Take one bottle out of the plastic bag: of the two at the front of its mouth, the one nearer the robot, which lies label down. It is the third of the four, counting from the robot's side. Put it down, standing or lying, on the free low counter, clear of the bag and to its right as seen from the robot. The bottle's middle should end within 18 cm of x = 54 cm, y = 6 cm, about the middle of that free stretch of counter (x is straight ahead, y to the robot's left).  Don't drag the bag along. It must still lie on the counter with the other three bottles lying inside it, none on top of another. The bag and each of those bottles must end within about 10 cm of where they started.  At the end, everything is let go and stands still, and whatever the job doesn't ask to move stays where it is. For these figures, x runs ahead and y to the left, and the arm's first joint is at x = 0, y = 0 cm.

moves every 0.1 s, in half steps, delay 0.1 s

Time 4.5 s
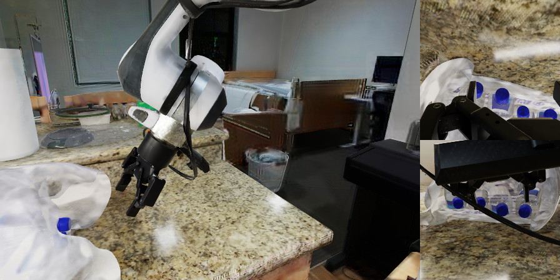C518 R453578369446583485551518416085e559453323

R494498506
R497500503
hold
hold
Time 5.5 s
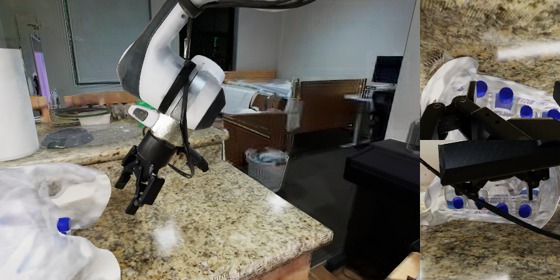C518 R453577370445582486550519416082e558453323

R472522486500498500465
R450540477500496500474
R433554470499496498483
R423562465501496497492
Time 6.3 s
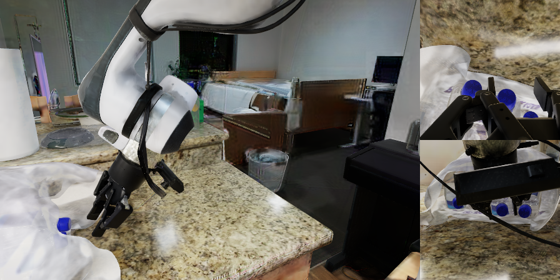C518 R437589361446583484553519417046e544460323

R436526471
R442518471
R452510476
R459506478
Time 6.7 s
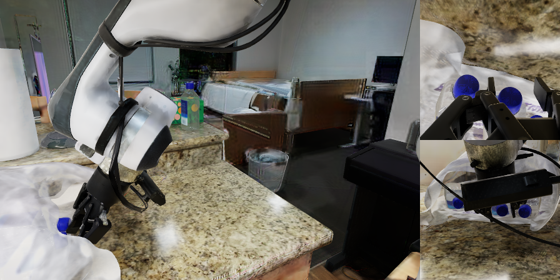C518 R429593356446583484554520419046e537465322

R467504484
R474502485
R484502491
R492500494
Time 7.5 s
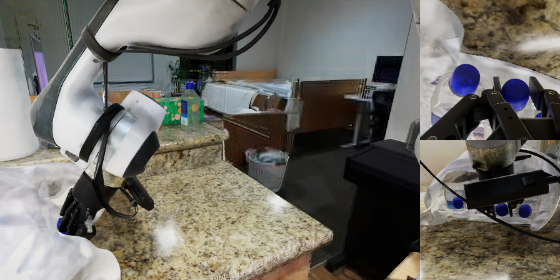C518 R425593354446582485554520418032e534466322

R497500497497504499468
R497500499497502499469
R500500500499500498468
hold
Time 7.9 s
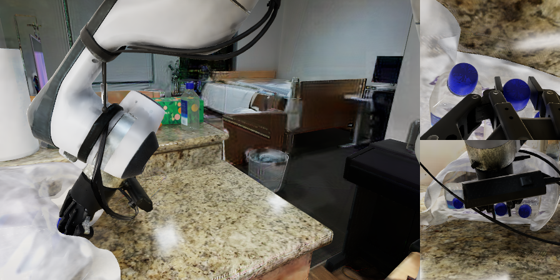C518 R424593353445582484552519417032e534466322

R501500504
hold
hold
R511486503
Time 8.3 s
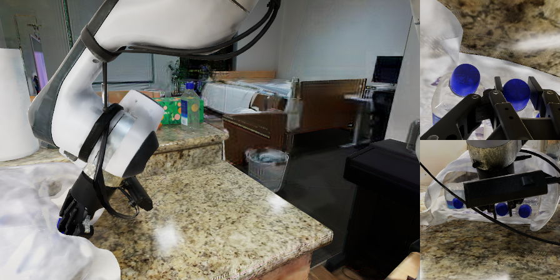C518 R424593354446583484553519417032e535466322

R523470507
R523470507
R522472503
R522480497
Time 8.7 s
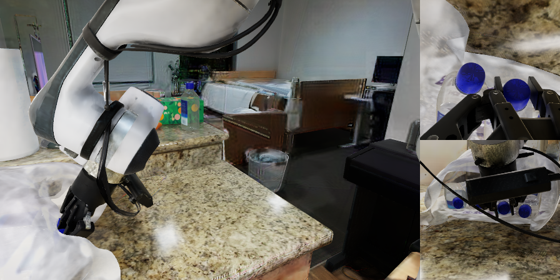C518 R424591356446583485553520417032e535466322

R523486492
R522490491
R516492492
R508494493
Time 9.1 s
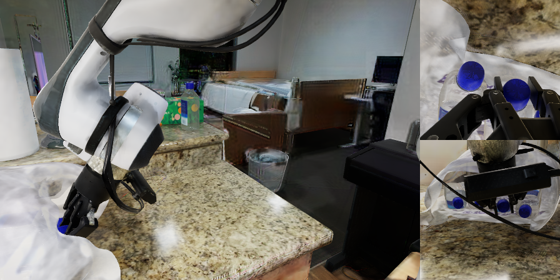C518 R427590356446583485553519417032e537464322

R503498495
R497500497
R495502497
R496504499
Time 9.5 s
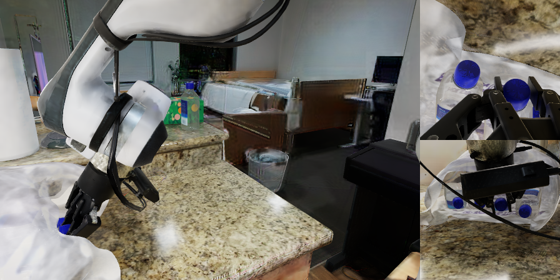C518 R428589355446583484553519417032e538463322

R496504501
R497504503
R497504503
R497504503
R496504501
R496504501
R525502506501508502490
R554500511501516502490
R561498511501518502490
R581488515503520501490
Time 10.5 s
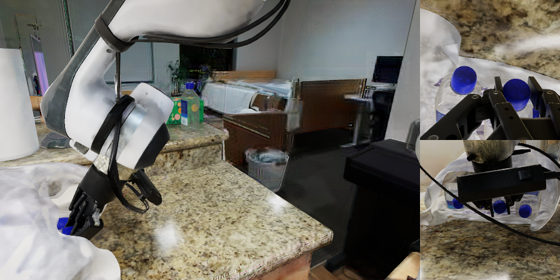C518 R431591355446583485549517414032e540462322

R592478516503522503490
R603474518503524503490
R610472520501524502490
R614474521498524501490
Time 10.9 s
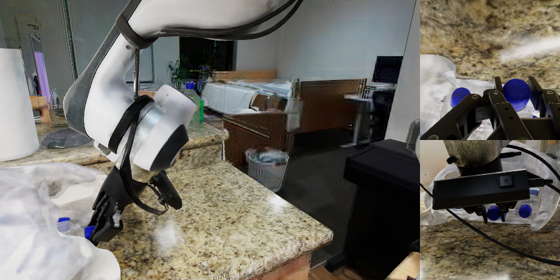C518 R443590358445583491539515409032e545459321

R614474521496524499490
R615476523494524500490
R614478525491526499490
R611480524489528499490
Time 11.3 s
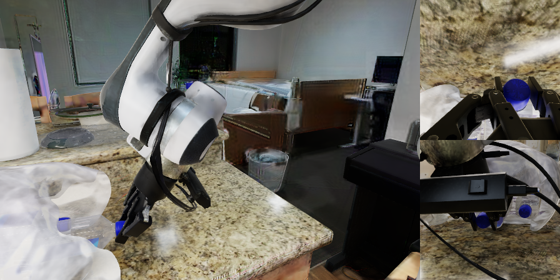C518 R458590361446584493529511405032e554455321

R609480525487530500490
R607480523485530501490
R605480524486532503490
R601480525489532504490
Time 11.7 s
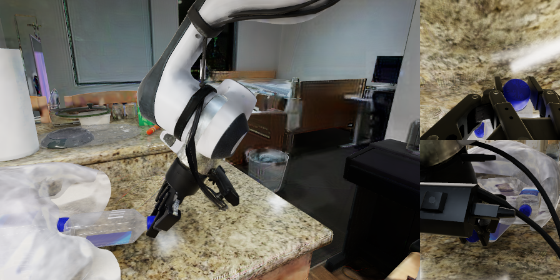C518 R473590366448585496514504401032e563451321

R600478528491532505490
R596478529494532506490
R596478535497534505490
R597480539499536504490
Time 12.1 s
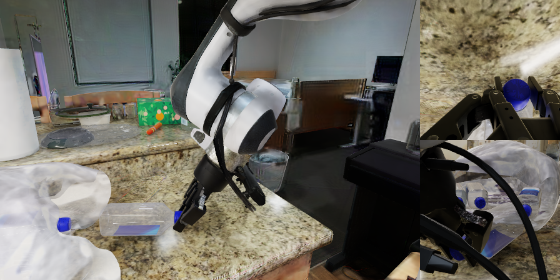C518 R487589370447585499499499400032e571449320

R596480542503536503490
R572482533505526503490
R565484531507522502490
R559486531507520502490
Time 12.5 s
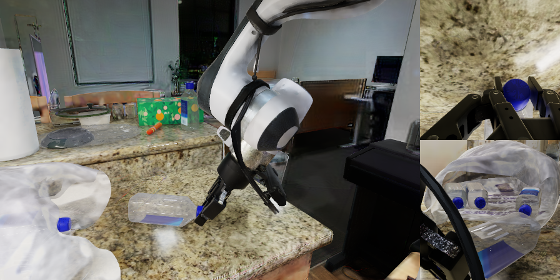C518 R497589375447585506484497401032e576448320

R559488533509518501490
R552498529509516501490
R542504526509512501490
R535508522508508499490
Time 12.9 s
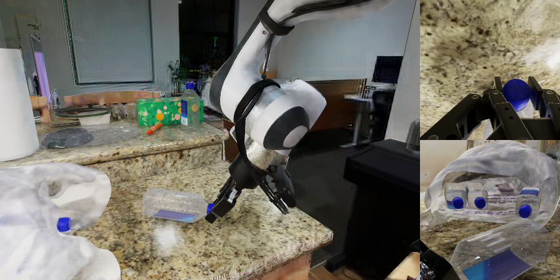C518 R503590378447584510476496403032e579448320

R527508518508506497490
R522512516508504497490
R520516515508502497490
R518516517508502497490
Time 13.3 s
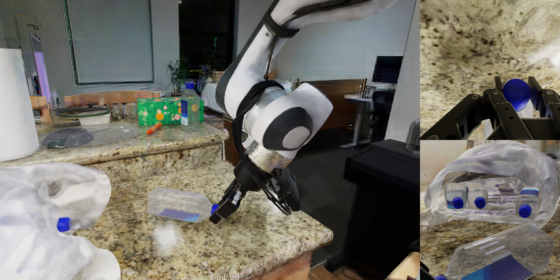C518 R505591378447584512474497403032e578448320

R516516518506502498490
R513514519506502498490
R509508520506502498490
R506504519506502500490
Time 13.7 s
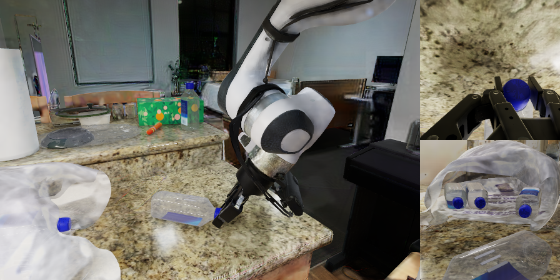C518 R506593378447584512474497404032e577449321

R506504519506502500529
R506504519506500498529
R504502520506500498529
R504502518504500499521
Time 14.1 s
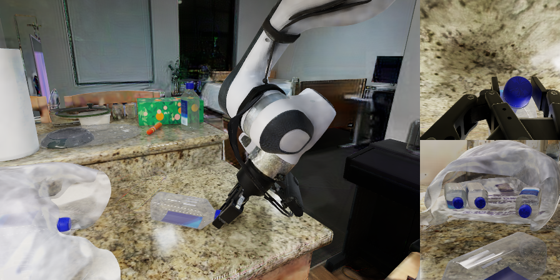C518 R507593379447584513473498404047e576449321

R502502512504500499513
R501500504
hold
R499498496
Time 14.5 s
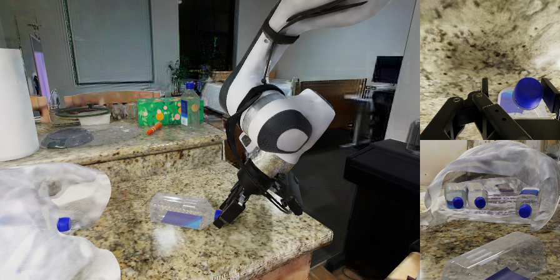C518 R507593381448584515473500404060e575449322

R499498496
hold
hold
hold
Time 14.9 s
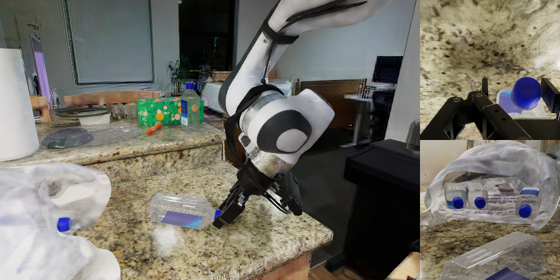C518 R507593380448584514474500404060e575449321

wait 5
R511478496
R519456494
R535416486
R547382478
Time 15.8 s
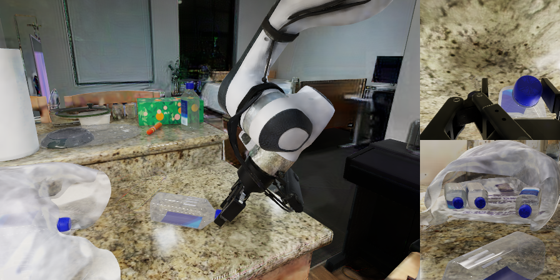C518 R509591382450585515473501404060e581448319

R541398472498500507500e676506401
R534422468499500509500e640508415
R527454466498500507500
R517482469
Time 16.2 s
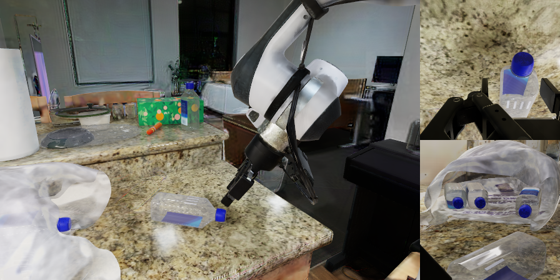C518 R512578382448584516472502404060e595448311

R510498473
R505506477
R504508480
R503506482
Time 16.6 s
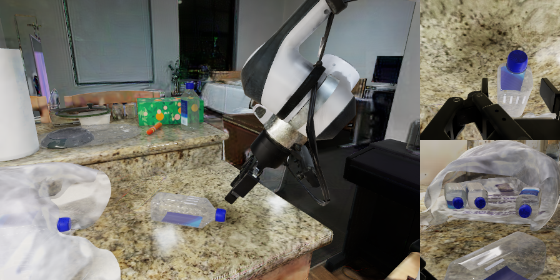C518 R514578380448584516472501404060e600449308

R499502485
R497498492
R497496497
hold
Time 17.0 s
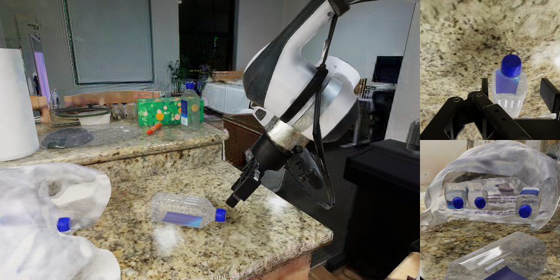C518 R514578378448584514473500404060e600449308

hold
hold
hold
hold
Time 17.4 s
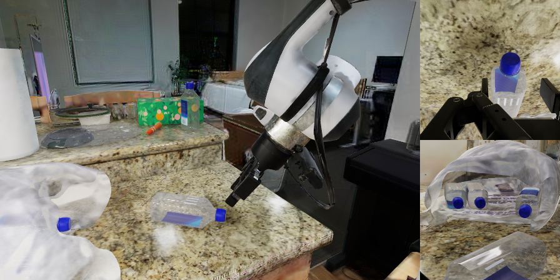C518 R514578378448584514473499404060e601449307

hold
hold
hold
hold
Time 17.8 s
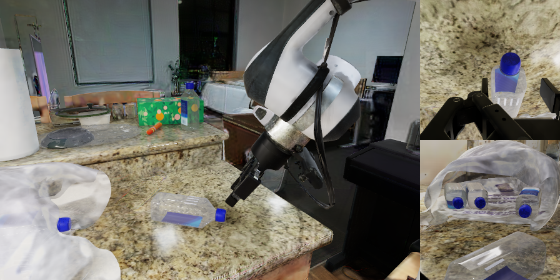C518 R514578378448584514473499404060e601449307

hold
hold
hold
hold
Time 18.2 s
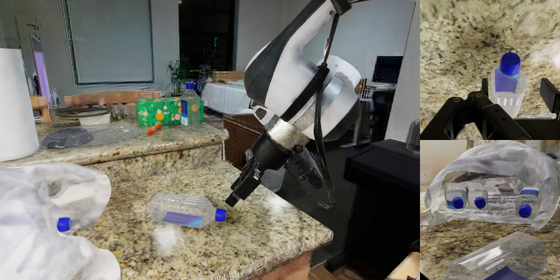C518 R514578378448584514473499404060e601449307

hold
hold
hold
hold
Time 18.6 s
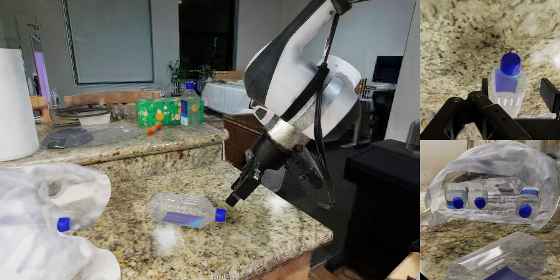C518 R514578378448584514473499404060e601449307

done
